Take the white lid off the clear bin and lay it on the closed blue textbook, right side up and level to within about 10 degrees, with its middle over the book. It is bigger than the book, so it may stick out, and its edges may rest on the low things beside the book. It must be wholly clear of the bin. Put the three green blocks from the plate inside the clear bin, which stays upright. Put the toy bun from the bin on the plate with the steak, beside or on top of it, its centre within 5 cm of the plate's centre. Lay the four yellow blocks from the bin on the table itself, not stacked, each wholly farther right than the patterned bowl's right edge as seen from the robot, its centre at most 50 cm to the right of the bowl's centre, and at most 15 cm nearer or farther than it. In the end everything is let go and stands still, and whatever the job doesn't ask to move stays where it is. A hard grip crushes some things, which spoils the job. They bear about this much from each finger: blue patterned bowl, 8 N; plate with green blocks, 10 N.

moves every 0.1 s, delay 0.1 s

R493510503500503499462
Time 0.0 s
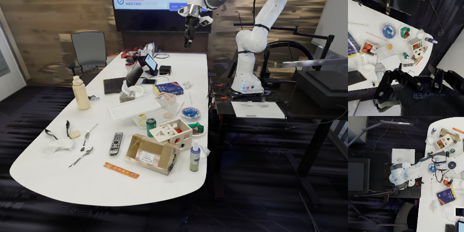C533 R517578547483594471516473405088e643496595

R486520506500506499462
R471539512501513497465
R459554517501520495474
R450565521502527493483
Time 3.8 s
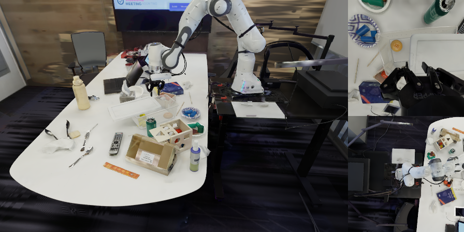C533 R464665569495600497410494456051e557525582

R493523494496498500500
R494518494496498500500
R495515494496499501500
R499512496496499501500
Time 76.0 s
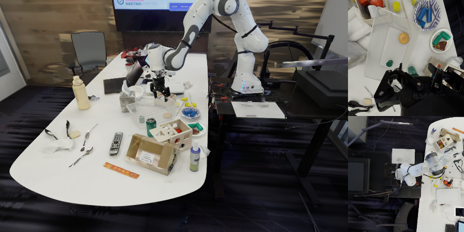C533 R481659540507600504577497437086e564521568

R605517495505518500500
R599527496505518501500
R594534496505517501500
R588540496504516501500
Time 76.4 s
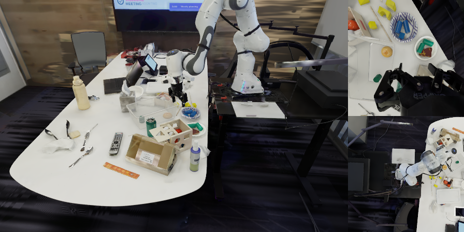C533 R510666535511599507567498426086e573514564

R582543496504515501500
R569544495502514501500
R559545493502512501500
R537541496501509502500
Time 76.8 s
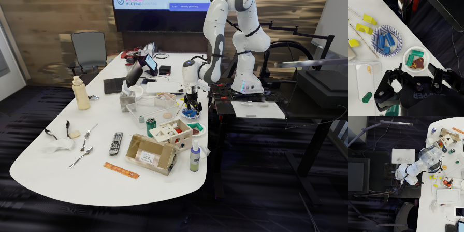C533 R533678532513599510558500419086e575516557

R519538499501507502500
R508526503500506502500
R502515504500505502500
R500506503500505502500
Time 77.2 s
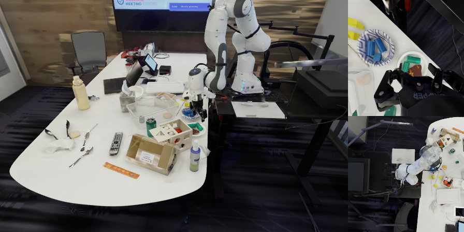C533 R540688530514598511555501417086e572522552

R499502502500504502500
R500500502500504502500
R501500503500504502500
R502500504500503502500
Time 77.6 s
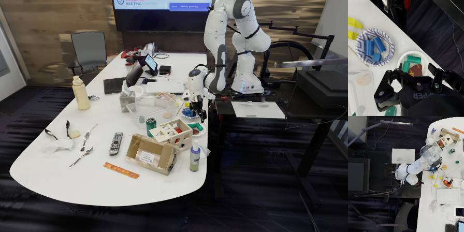C533 R539689530514599510554501416086e572523551

R503500504
R503500504
R503500504
R501499502
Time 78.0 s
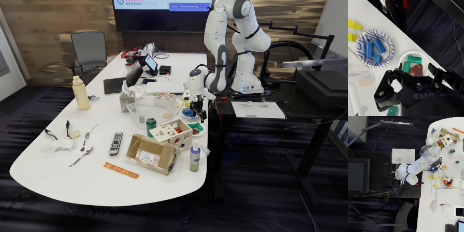C533 R539689531513599510552502415086e571523551

hold
hold
hold
hold
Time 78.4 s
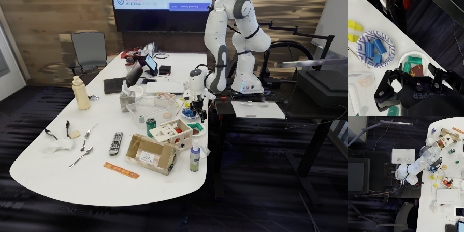C533 R540690531512599510552502415086e572523551

hold
hold
R500505498500504500500
R500512495500508501500
R500519493501511501500
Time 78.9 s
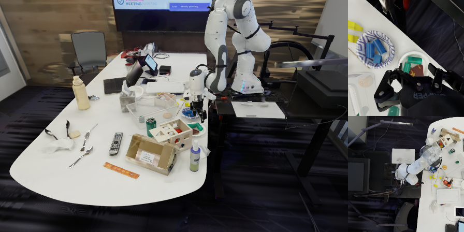C533 R540690531512599510550502414086e572523550

R500526492501512501500
R500530493501508501500
R499531493501505500500
R499529495
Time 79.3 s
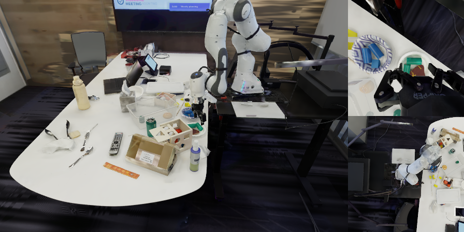C533 R541694530512599509542504409086e571526548

R498527496
R499523500
R501520503
R501516502
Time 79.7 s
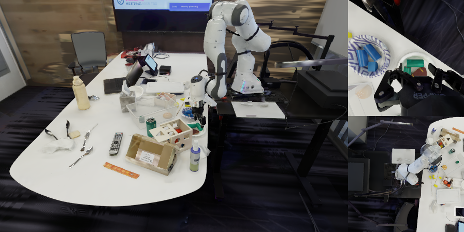C533 R541699531512599510540505409086e569531546

R500512500
R499509499
R498507498
R498507497
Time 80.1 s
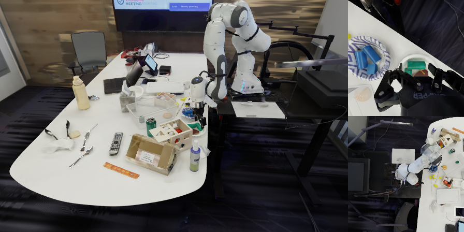C533 R542701531512599511540505409086e568532545

R498506497
R499506497499500500460
R500504498499499500460
R500502499499499500460
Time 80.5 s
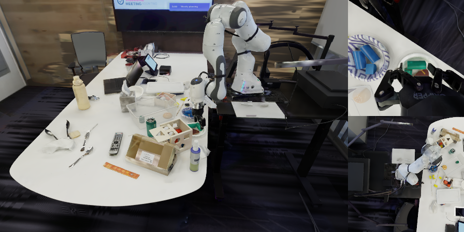C533 R541702531512599510539504408079e567534545

R500500500499499500460
R500499500500499500460
R500499501500499500460
R500499501500499500460
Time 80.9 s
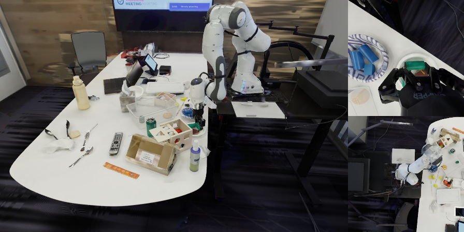C533 R541703531512599509539504408060e566534545

R500499501500499500460
hold
hold
hold
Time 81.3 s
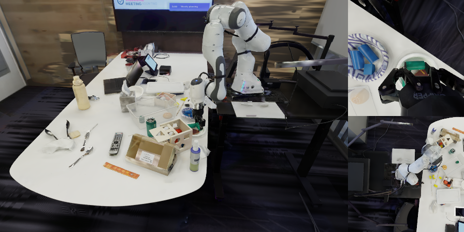C533 R541703531512599509540504408060e566534545

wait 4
R502492503
R504484506
R506469510
R509455514
R505434520500504500490
R501419524501509500490
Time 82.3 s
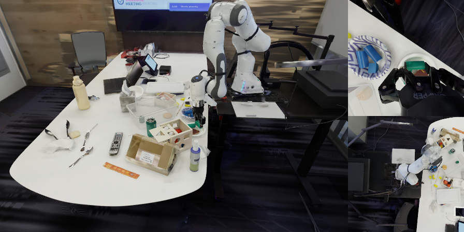C533 R541698532511599509540504408060e568529548

R480415530501517500490
R462417533501524501490
R447429533501531501490
R439442531500535502490
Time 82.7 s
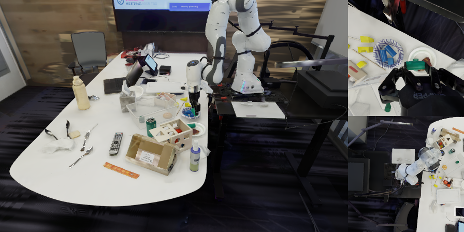C533 R531677541510599508526505404060e577514558

R432460529500538502490
R426473527501540502490
R422490527501542501490
R420504526501543501490
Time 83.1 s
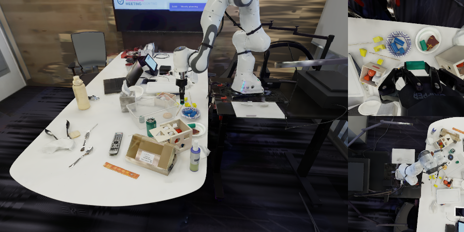C533 R510663551507600504490504401060e578510566

R419520526502543501490
R419532526502543501490
R421542524502541501490
R421547523502539501490
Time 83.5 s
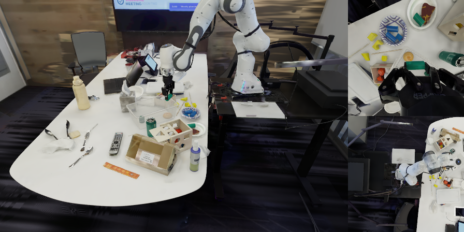C533 R487664562504600501450503413060e568518566

R425556520501536501490
R428563518501533501490
R441567512501527500490
R452569507500521499490
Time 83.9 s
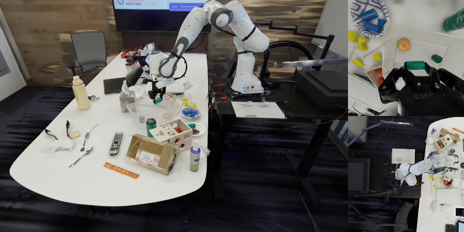C533 R467678570501600501424501435060e555535564

R468562499500514499490
R478554492499509499490
R486541488499505499490
R490530487499504499490
